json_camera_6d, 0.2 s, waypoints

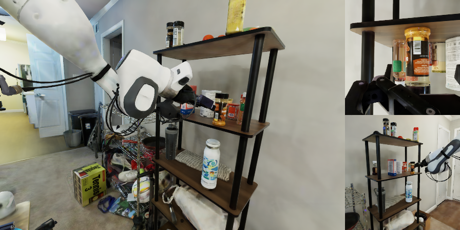R 134 -33 556, 77 33 55, -51 -21 84, 86. Camera 167, 4 -98 -22
{"arm": {"position": [0.134, -0.033, 0.556], "rotation": [-0.386, 0.922, -0.006, -0.508, -0.207, 0.836], "gripper": 0.086}}

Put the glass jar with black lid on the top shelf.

{"arm": {"position": [0.163, -0.036, 0.575], "rotation": [-0.388, 0.922, -0.003, -0.500, -0.208, 0.841], "gripper": 0.074}}
